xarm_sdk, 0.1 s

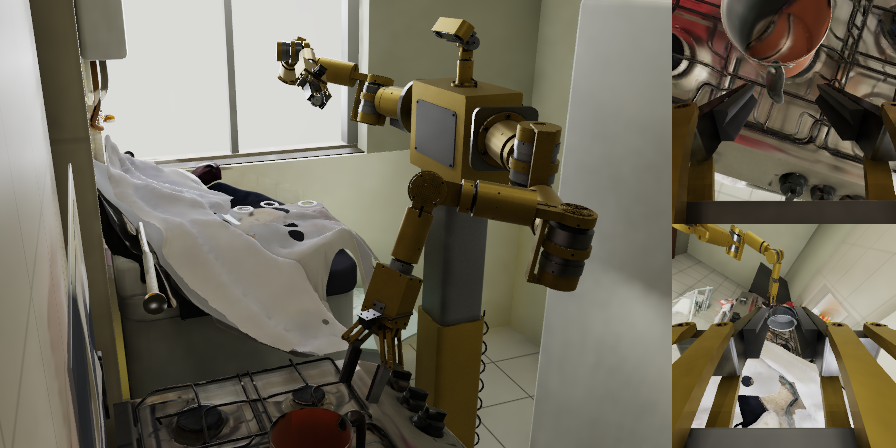R 359 -67 537, 23 94 -24, 81 -5 58, 27. L 541 708 160, 38 12 -92, 31 -95 1, 63. Camera 936 1678 854, -32 -88 -34, -94 34 0
right.set_servo_cartesian([358.6, -66.9, 537.0, 112.2, -51.1, 148.8])
right.set_gripper_position(254)
left.set_servo_cartesian([540.6, 707.8, 159.6, 179.7, -23.6, 18.1])
left.set_gripper_position(589)

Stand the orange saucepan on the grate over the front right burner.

right.set_servo_cartesian([358.6, -66.9, 537.0, 112.2, -51.2, 148.8])
right.set_gripper_position(0)
left.set_servo_cartesian([554.0, 721.9, 132.3, 180.2, -27.0, 18.4])
left.set_gripper_position(597)
